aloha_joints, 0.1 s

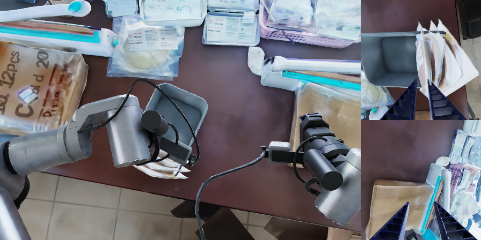R joints -50 -74 49 -130 -47 70 -122, 422 -214 202, 51 14 -85, 82 23 53, 48. L joints -53 53 -46 -118 63 92 128, 343 136 149, 10 -13 -99, -95 28 -13, 21. Camera 175 41 1095, 24 4 -97, 15 -99 0
[-0.923, 0.925, -0.804, -2.059, 1.105, 1.598, 2.234, 0.21, -0.867, -1.300, 0.852, -2.273, -0.813, 1.221, -2.135, 0.47]

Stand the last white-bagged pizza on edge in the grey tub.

[-0.944, 1.037, -0.785, -2.148, 1.156, 1.562, 2.210, 0.20, -0.867, -1.300, 0.852, -2.273, -0.813, 1.221, -2.135, 0.48]
